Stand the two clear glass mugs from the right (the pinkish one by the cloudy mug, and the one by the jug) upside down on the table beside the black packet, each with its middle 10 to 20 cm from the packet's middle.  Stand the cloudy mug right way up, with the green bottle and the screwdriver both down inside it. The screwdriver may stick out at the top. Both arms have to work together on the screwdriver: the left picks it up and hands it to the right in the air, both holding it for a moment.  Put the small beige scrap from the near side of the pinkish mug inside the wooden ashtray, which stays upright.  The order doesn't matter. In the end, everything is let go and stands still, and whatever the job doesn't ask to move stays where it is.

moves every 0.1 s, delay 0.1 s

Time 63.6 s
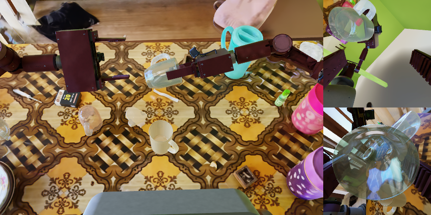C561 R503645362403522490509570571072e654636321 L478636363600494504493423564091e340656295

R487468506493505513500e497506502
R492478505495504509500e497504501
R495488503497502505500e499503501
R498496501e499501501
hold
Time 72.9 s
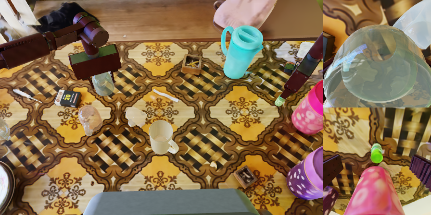C561 R616697381501600500562500578092e670623307 L443710393500600499594500535072e382619329

hold
hold
hold
L500506500
L500512500
L500510500
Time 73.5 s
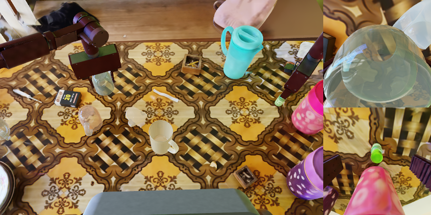C561 R616697381501600500562500578092e670623307 L443711393500600499594500535072e382619329

L500509500
L500507500
L500506500
L500504500
L500503500
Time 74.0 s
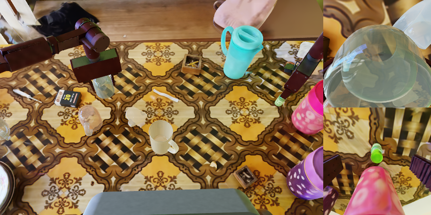C561 R616697381501600500562500578092e670623307 L442715393500600499594501535072e382621329

L500502500500500500520
L500501500500500500520
L500501500500500500506
hold
hold
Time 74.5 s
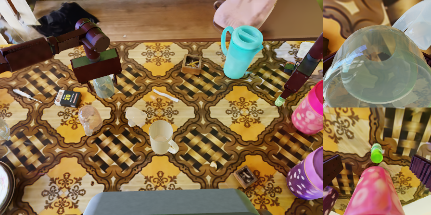C561 R616697381501600500562500578092e670623307 L442715393500600499594501535091e382620329

hold
L500494500
L500488500
L499486500
L500485500
L500486500
L500487500
L500486501
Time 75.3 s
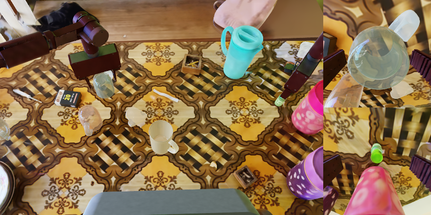C561 R616697381501600500562500578092e670623307 L443708394500600499594501535091e382618329

L500489500
L500489500
L500487500
L500486501
L500485501
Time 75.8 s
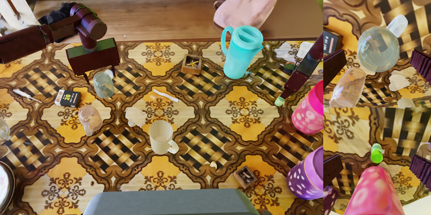C561 R616697381501600500562500578092e670623307 L443702393500600499593501536091e382614329

L500485500
L500486500
L500486500
L500489501
L500495501
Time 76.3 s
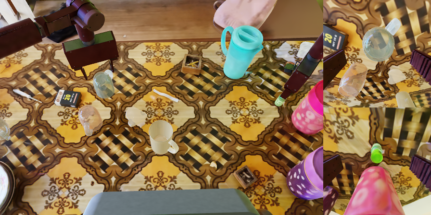C561 R616697381501600500562500578092e670623307 L442694393500600499593501536091e381611328

hold
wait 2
R501506500500500500495
R502512500500500500495
R501508500500500500493
R501508499500500500493
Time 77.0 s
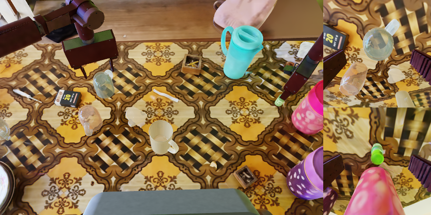C561 R617700381501600499562500578085e670624307 L442694394500600499593501536091e382611328

R500511500500500500493
R500511500500500500493
R500510499500500500493
R500510500500500500493
R500509500500500499493
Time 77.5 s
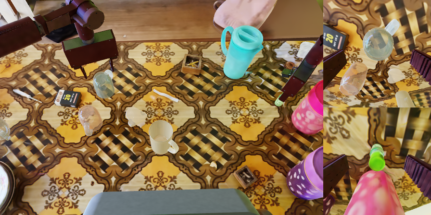C561 R617705381500600500562500578073e670625307 L442694394500600499593501536091e382611328

R500508500500500499493
R500504500500500500493
R500503499500500500493
R500505500500500500493
R500504500500500500493
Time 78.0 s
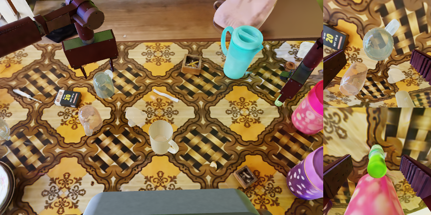C561 R617708381501600500562499578061e670626307 L442694394500600499593501536091e382611328

R500501500500500500493
R500500500500500500493
R500500500500500500493
R500500500500500500493
R500500500500500500493
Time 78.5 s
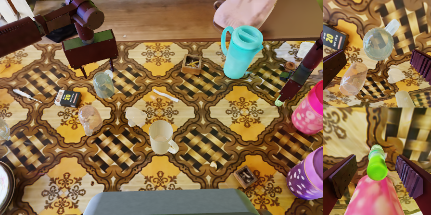C561 R617708381501600500562499578049e670626307 L442694394500600499593501536091e382611328

R500500500500500500493
R500500500500500500493
R500500500500500500493
R500500500500500500493
R500500500500500500493
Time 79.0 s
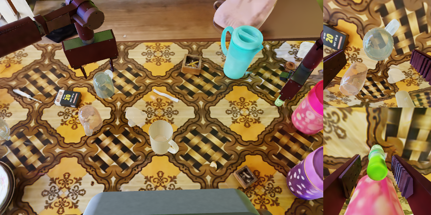C561 R617708381501600500562499578037e670626307 L442694394500600499593501536091e382611328

R500500500500500500493
R500500500500500500493
R500500500500500500493
R500500500500500500493
R500500500500500500493
